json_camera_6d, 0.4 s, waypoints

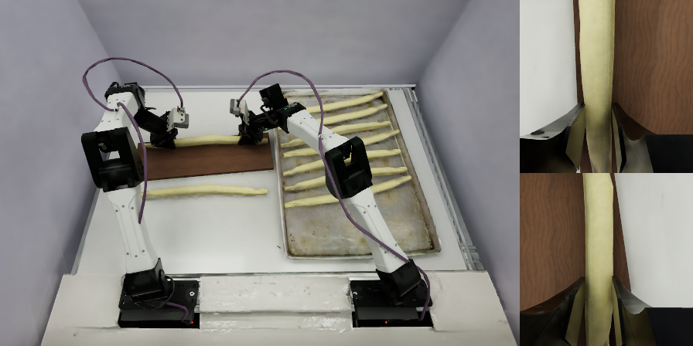R -69 -119 1008, -86 22 47, 1 -89 45, 27. L -293 -107 1004, 59 29 76, 13 88 -45, 27. Camera 859, 1 -50 -87
{"right": {"position": [-0.069, -0.119, 1.008], "rotation": [-0.517, -0.388, -0.763, 0.009, -0.894, 0.448], "gripper": 0.027}, "left": {"position": [-0.293, -0.107, 1.004], "rotation": [0.799, -0.364, -0.477, 0.135, 0.883, -0.449], "gripper": 0.027}}

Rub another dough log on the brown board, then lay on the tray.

{"right": {"position": [-0.067, -0.118, 1.001], "rotation": [-0.520, -0.413, -0.748, 0.021, -0.881, 0.472], "gripper": 0.012}, "left": {"position": [-0.292, -0.107, 0.991], "rotation": [0.796, -0.377, -0.474, 0.143, 0.878, -0.457], "gripper": 0.012}}
